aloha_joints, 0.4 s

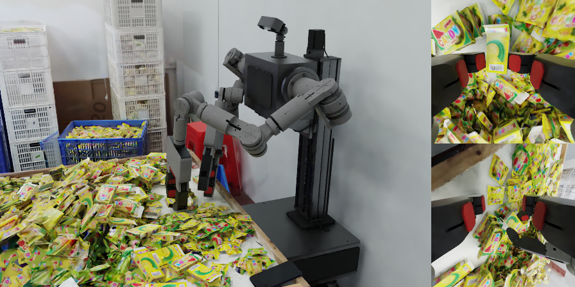R joints 129 -107 -135 -102 -160 -100 94, 369 98 63, 35 52 -78, 43 66 62, 106. L joints -145 -96 144 -67 -46 95 123, 508 127 32, 2 -19 -98, 2 98 -19, 29. Camera 903 1675 883, -32 -88 -34, -94 34 0
[-2.537, -1.679, 2.510, -1.161, -0.807, 1.664, 2.151, 0.27, 2.250, -1.861, -2.355, -1.778, -2.794, -1.739, 1.644, 1.00]

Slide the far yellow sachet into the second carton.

[-2.537, -1.679, 2.510, -1.161, -0.807, 1.664, 2.151, 0.18, 2.267, -1.847, -2.362, -1.789, -2.768, -1.739, 1.666, 1.00]
